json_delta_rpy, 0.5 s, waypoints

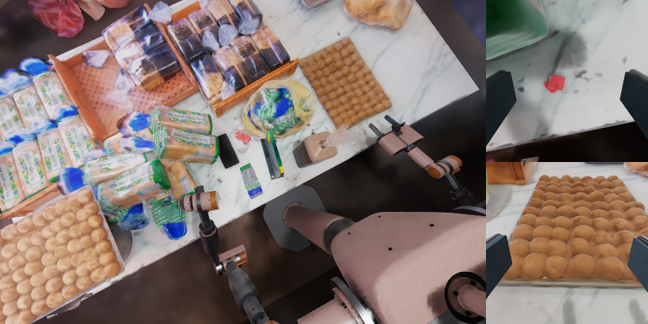R 362 -410 131, 92 1 -39, 1 -100 0, 78. L 417 448 110, 1 -1 -100, -26 -97 1, 69. Camera 372 288 1048, 12 -7 -99, -46 -89 0

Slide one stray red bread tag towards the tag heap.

{"right": {"position": {"x": -1.4, "y": -0.1, "z": -2.7}, "rotation": {"roll": 0.1, "pitch": 0.2, "yaw": -0.1}, "grip": 0.99}, "left": {"position": {"x": -37.5, "y": 35.2, "z": -79.8}, "rotation": {"roll": 0.0, "pitch": 0.6, "yaw": -12.7}, "grip": 0.70}}
